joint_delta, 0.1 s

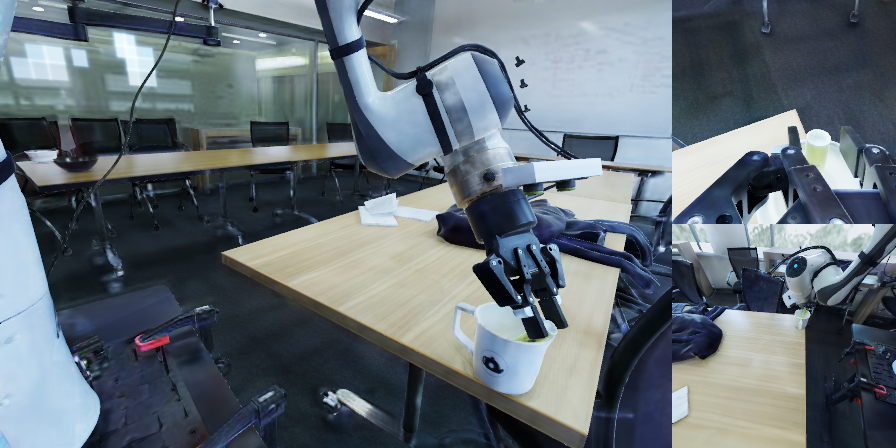R joints -3 24 -13 -125 -53 138 -52, 506 -249 108, -10 -60 -79, -99 17 0, 37. Camera 81 -368 345, 60 74 -31, 78 -62 3

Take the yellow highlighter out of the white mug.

R500500503502501498500501
